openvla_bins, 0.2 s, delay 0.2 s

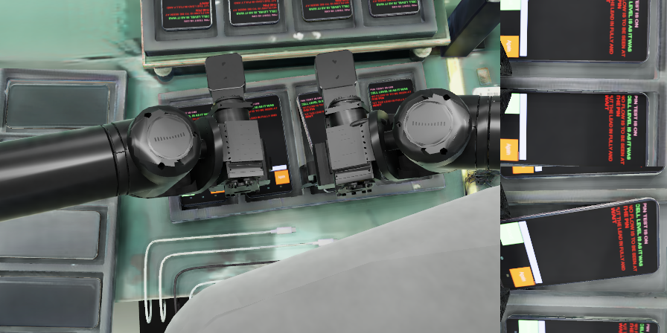R 137 16 909, 10 15 98, 99 -15 -8, 64. L -16 24 914, 1 18 98, 99 -13 2, 11. Camera 929, 0 -19 -98

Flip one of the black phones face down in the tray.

127 121 121 129 137 126 138 128 128 128 128 128 128 0
